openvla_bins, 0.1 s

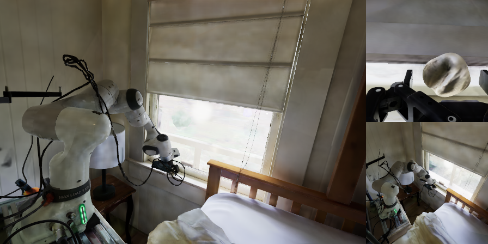R -90 368 1290, 11 79 60, -90 -18 41, 88. Camera 568, 9 -97 -23

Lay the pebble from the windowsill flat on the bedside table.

128 128 128 128 128 128 139
